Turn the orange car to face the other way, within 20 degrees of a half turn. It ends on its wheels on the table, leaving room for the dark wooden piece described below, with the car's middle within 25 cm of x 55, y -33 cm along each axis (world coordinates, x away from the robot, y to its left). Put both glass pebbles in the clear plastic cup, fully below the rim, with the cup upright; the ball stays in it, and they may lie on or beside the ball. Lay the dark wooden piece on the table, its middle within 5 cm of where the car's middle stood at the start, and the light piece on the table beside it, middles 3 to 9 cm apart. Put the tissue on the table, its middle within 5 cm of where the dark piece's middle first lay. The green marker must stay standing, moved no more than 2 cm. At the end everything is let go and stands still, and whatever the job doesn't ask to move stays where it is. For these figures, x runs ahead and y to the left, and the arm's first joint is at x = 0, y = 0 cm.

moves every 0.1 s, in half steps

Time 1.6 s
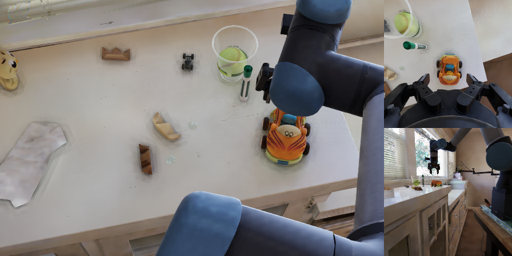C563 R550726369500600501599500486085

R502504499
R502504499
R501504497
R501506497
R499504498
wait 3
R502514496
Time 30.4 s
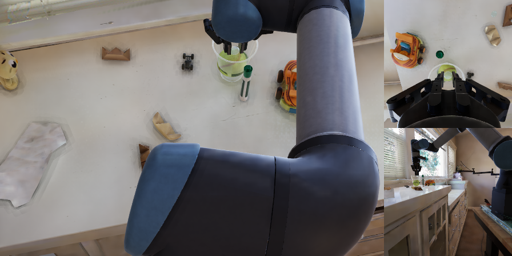C563 R524727403500600500401500487019

R509524506
R505524504
R504528500
R502524499
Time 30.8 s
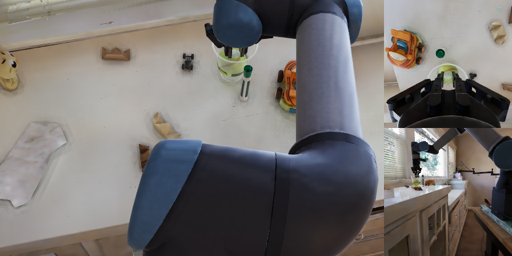C563 R525731403500600500401500487019

R502518499
R503512501
R503510501
R502504499
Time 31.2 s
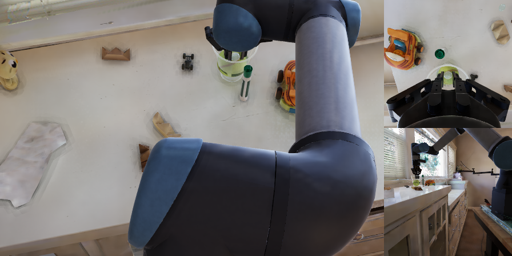C563 R525734403500600500401500487019

R502502499500500500514
R502500499500500500511
R502498499500500500511
R502498499500500500505
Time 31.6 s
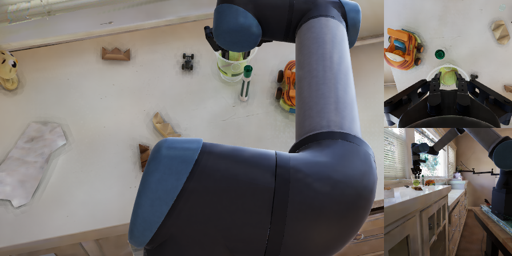C563 R525734403500600500401500487030

R502486499
R500474500
R500468500
R499464498
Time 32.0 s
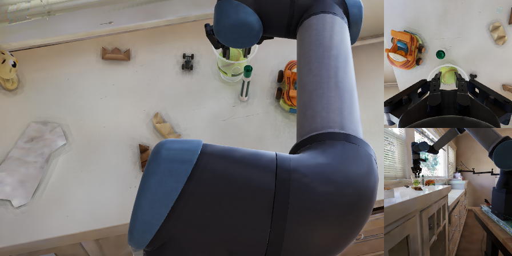C563 R525732403500600499401500487030

R496462498
R496464498
R494466494
R491466489
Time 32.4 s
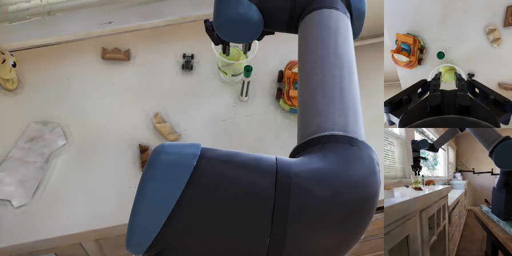C563 R525727402500600499401500487030

R487462487
R488468488
R487470487
R488472484
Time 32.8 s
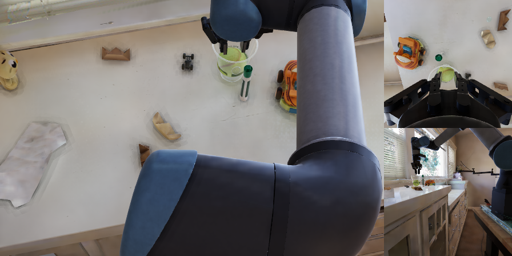C563 R523722399500600499401500487030

R484468482
R487476487
R487478487
R489478486
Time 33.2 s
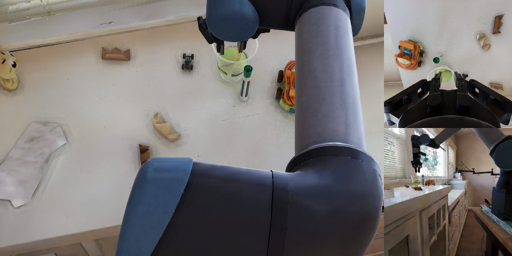C563 R521719397500600499401500487030

R491480489
R494486494
R497492499
R497494499
R497494499
R497494499
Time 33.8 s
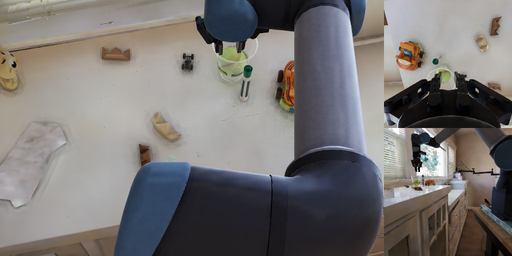C563 R521717396500600500401500487030

R497494499
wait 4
R497502499
R490508492500508500500
R480518482500516500500
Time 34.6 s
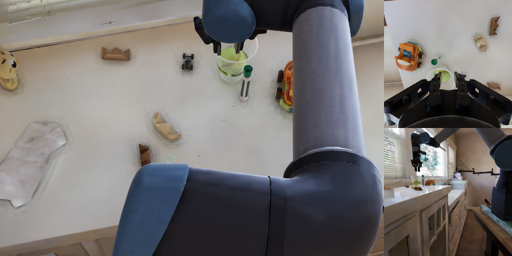C563 R519718395500600500401500489030

R471528471500526500500
R461536463500532500500
R455542453500540500500
R448548442500544500500
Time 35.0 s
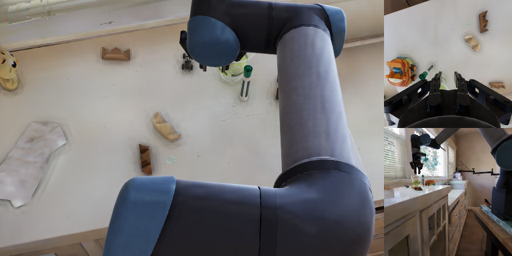C563 R512724388500600500401500511030

R445552433500548500500
R443554427500550500500
R445552421500552500500
R448552419500552500500
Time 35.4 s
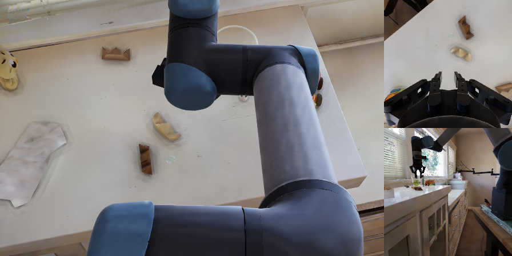C563 R502734374500600499409500541030

R452550417500550500500
R455546419500548500500
R462540422500544500500
R467534431500538500500
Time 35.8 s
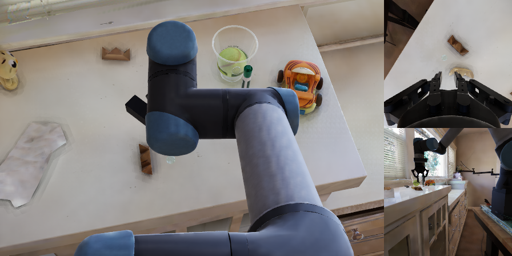C563 R494742360500600499425500566030

R473530441500532500500
R480522456500524500500
R489514471500514500500
R494506487
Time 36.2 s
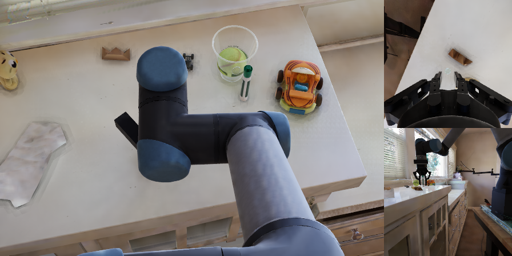C563 R491745352500600499435501576030

R498502497
hold
hold
hold
R501512502500500500520
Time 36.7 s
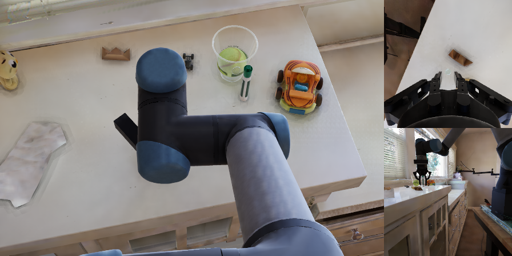C563 R491745352500600499435500576031

R501524502500500500520
R503532501500500500519
R503530501500500500507
R504528500
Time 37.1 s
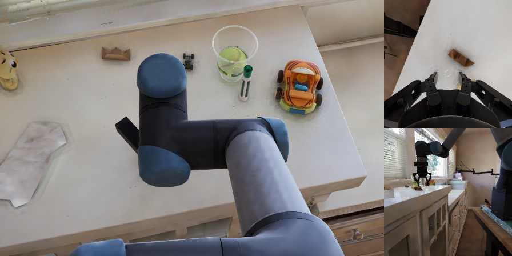C563 R491749353500600500435500576050

R503522501
R503520498
R502518499
R502514499
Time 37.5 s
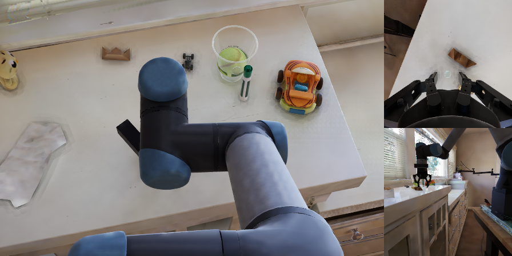C563 R491752353500600500435500576050

R502510499
R502506499
R502506499
R502504499
